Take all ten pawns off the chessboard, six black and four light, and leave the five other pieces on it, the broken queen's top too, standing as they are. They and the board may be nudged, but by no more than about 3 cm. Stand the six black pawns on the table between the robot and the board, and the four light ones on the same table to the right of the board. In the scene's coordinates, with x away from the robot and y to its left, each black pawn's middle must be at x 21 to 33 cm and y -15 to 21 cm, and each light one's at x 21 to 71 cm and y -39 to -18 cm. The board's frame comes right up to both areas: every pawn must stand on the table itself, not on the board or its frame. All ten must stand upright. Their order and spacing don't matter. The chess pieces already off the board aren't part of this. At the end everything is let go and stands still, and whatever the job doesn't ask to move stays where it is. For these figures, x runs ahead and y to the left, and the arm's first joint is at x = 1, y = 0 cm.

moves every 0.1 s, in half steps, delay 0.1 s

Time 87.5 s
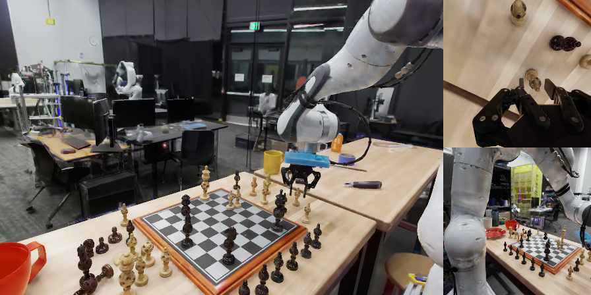C515 R578600454500600500405500530043e590471354

R496414498498508501500
R490388495497516500500
R456374480496528501500
R423374469494538500500
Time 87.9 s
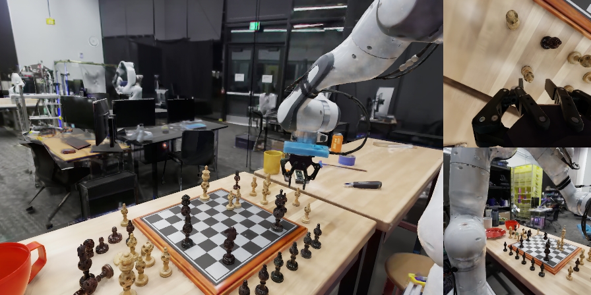C515 R575588454497600497407498537043e591469350

R380404456494544500500
R355436449493546498500
R342468444492548499500
R339486447492548499500
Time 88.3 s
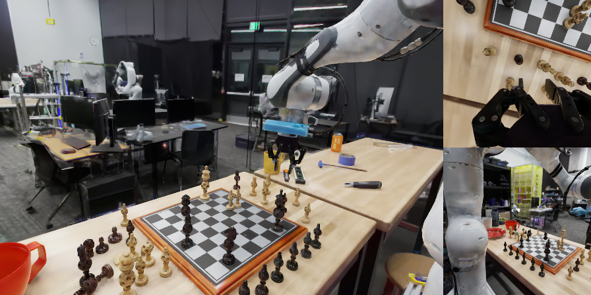C515 R554575447495600495418499557043e591467344

R341498448491550502500
R340502451491550505500
R372532463494546505500
R402560476495540504500
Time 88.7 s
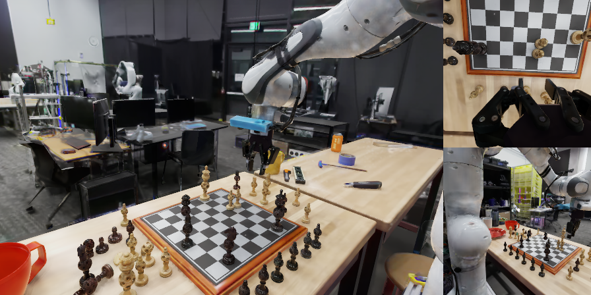C515 R533574439491599492431500573043e588467343

R446556496497526503500
R477544507498516501500
R494524511501510502500
R496508511504506502500
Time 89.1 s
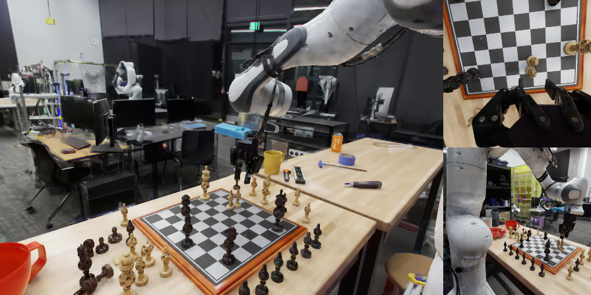C515 R524582436489599490441502581043e584469346

R498502510504504502500
R498502510
R500502506
R501502504
